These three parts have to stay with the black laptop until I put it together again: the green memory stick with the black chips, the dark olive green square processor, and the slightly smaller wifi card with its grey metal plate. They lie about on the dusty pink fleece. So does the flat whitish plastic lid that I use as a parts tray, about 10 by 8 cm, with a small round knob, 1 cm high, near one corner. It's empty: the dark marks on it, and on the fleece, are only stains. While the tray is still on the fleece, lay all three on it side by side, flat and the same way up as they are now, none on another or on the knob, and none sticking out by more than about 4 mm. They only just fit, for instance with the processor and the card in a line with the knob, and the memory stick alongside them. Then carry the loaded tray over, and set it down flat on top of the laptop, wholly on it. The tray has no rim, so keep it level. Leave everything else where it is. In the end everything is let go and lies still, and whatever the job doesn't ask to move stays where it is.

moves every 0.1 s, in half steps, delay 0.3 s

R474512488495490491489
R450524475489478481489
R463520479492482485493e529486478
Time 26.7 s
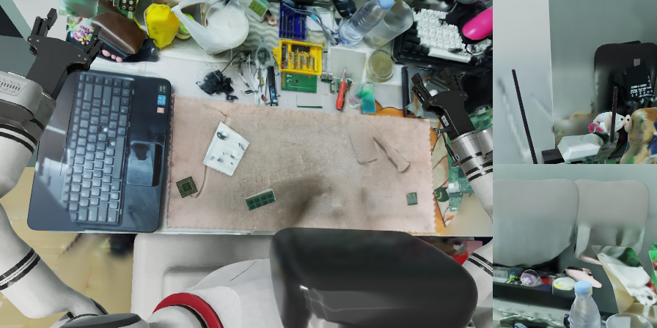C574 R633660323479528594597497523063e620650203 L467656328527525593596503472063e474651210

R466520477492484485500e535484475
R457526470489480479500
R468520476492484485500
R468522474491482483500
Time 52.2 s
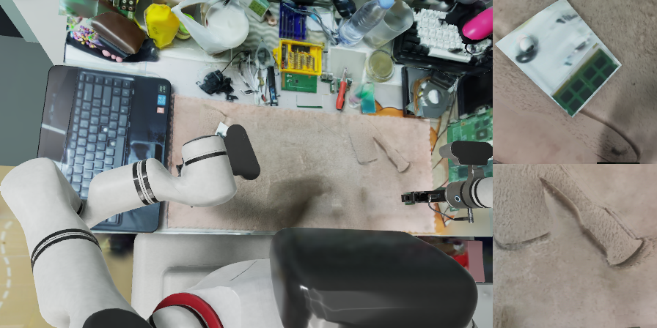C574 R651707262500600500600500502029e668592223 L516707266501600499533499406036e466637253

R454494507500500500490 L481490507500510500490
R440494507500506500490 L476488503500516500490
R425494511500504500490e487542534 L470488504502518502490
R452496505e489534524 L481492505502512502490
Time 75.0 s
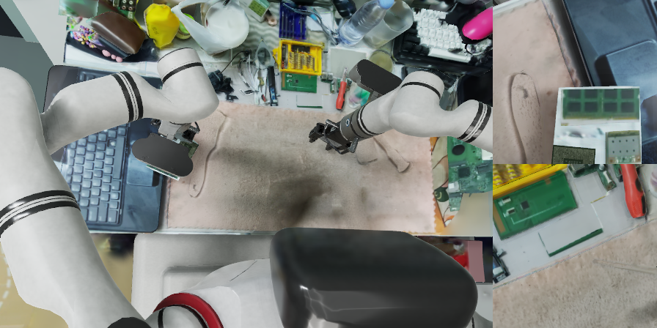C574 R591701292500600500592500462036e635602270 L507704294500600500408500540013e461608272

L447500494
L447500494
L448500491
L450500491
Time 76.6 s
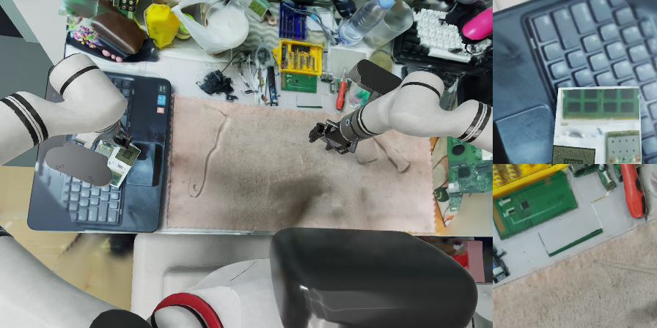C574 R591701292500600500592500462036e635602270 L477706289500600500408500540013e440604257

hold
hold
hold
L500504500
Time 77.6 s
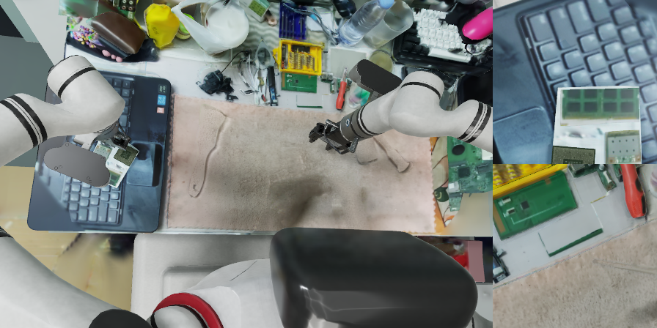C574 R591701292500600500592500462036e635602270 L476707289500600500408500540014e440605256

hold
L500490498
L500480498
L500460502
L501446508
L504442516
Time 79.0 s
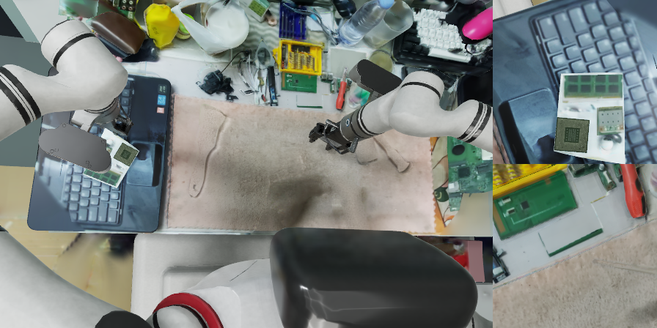C574 R591701292500600500592500462036e635602270 L477693294500600500408500539019e441597259

L505498505
L500498502
L502498502
hold
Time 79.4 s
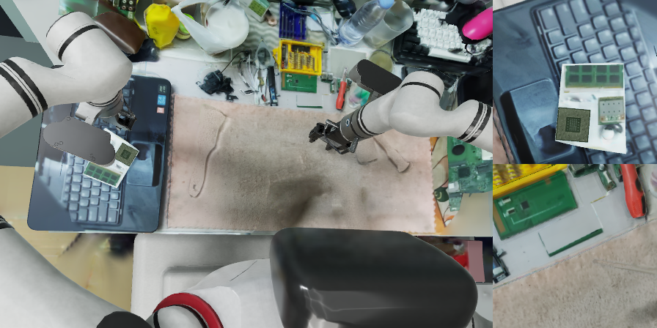C574 R591701292500600500592500462036e635602270 L479693296500600500408500539019e442597261

hold
hold
hold
hold
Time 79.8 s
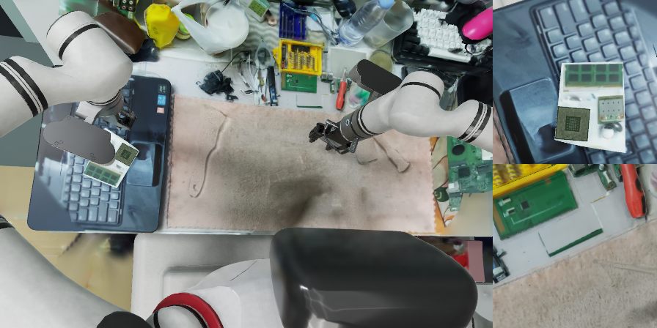C574 R591701292500600500592500462036e635602270 L479693296500600500408500540019e442597261

hold
hold
hold
hold
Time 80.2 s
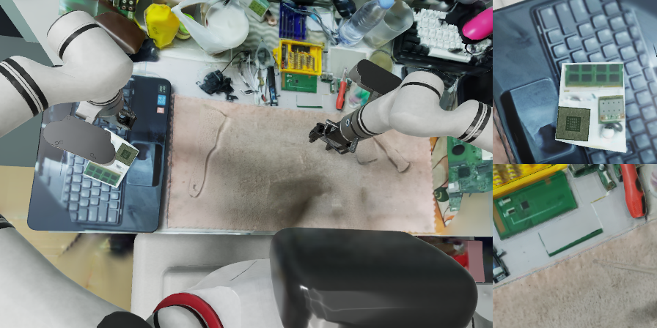C574 R591701292500600500592500462036e635602270 L479693296500600500408500540019e442597261

hold
hold
hold
hold
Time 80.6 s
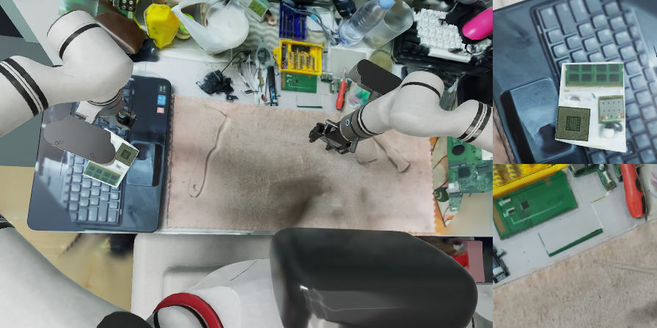C574 R591701292500600500592500462036e635602270 L479693296500600500408500540019e442597261

done
